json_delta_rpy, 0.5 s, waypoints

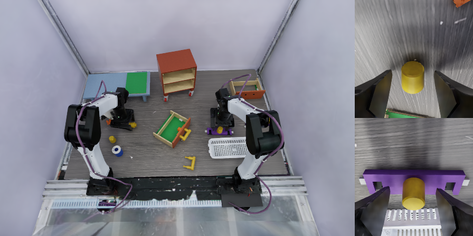R 295 -247 35, 17 -1 -99, -5 -100 0, 60. L 332 242 20, 1 10 -100, 100 -7 1, 59. Camera -164 -24 929, 51 0 -86, -1 -100 -1

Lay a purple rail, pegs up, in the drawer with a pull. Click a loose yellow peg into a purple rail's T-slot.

{"right": {"position": {"x": -0.3, "y": -0.1, "z": -0.2}, "rotation": {"roll": -0.1, "pitch": 0.1, "yaw": 0.0}, "grip": 0.05}, "left": {"position": {"x": 1.6, "y": -0.4, "z": 1.4}, "rotation": {"roll": -0.4, "pitch": -0.1, "yaw": -0.3}, "grip": 0.04}}
